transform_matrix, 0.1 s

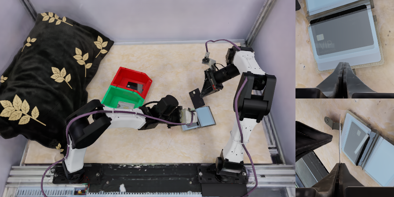R 330 -245 122, -7 75 -66, 34 -60 -72, 0. L 237 -154 53, 21 -77 -60, -96 -4 -29, 0. Camera -161 -34 953, 49 4 -87, 0 -100 -4
right matrix: 0.938 0.339 -0.066 0.330 0.270 -0.601 0.752 -0.245 0.215 -0.723 -0.656 0.122; gripper: 0.000
left matrix: -0.204 -0.956 0.212 0.237 -0.636 -0.035 -0.771 -0.154 0.744 -0.292 -0.601 0.053; gripper: 0.000

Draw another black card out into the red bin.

right matrix: 0.902 0.430 0.041 0.356 0.280 -0.654 0.703 -0.209 0.329 -0.622 -0.710 0.143
left matrix: -0.363 -0.900 0.241 0.236 -0.624 0.043 -0.780 -0.149 0.692 -0.434 -0.578 0.051
